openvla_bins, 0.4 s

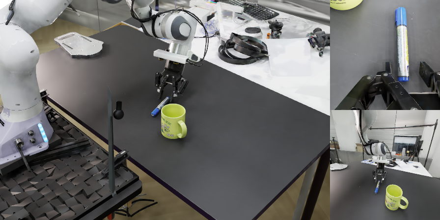R 4 -46 1583, -27 96 5, -89 -27 37, 50. Camera 907, 0 -81 -59

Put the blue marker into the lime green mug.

128 128 128 128 128 128 143
